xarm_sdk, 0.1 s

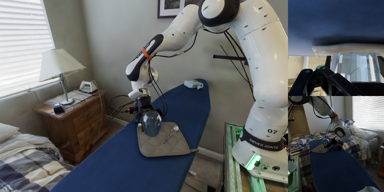R 421 104 8, -58 65 -49, -73 -68 -3, 78. Camera 206 586 435, 42 -80 -43, -89 -45 -2
arm.set_servo_cartesian([420.7, 104.3, 8.1, -176.6, 60.4, -44.2])
arm.set_gripper_position(753)

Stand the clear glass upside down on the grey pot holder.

arm.set_servo_cartesian([424.1, 97.8, -4.5, -178.1, 57.5, -44.9])
arm.set_gripper_position(404)
